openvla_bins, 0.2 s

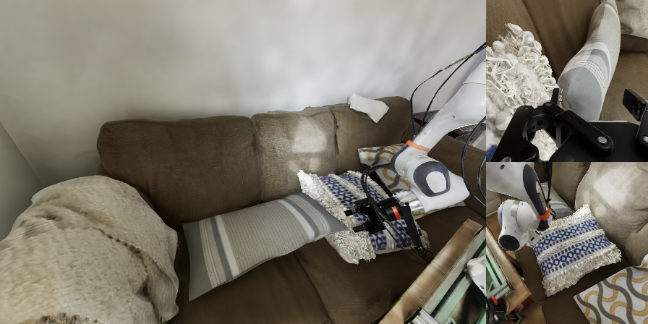R 394 223 734, -84 43 33, -53 -78 -33, 83. Camera 937, 6 -82 -57

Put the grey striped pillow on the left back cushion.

116 134 133 128 128 128 241
